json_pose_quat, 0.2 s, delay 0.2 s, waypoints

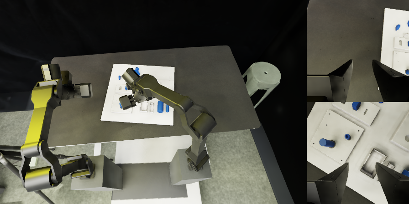R 304 -3 92, 26 18 -95, 38 -92 -8, 43. L 330 277 181, 57 0 -82, 1 -100 0, 32. Camera -115 -49 865, 47 -3 -88, -8 -100 0
{"right": {"position": [0.304, -0.003, 0.092], "rotation": [0.067, -0.970, -0.185, -0.146], "gripper": 0.043}, "left": {"position": [0.330, 0.277, 0.181], "rotation": [0.000, -0.955, -0.003, -0.296], "gripper": 0.032}}

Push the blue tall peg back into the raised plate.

{"right": {"position": [0.306, 0.019, 0.092], "rotation": [0.079, -0.954, -0.231, -0.176], "gripper": 0.044}, "left": {"position": [0.330, 0.277, 0.180], "rotation": [0.000, -0.956, -0.003, -0.294]}}
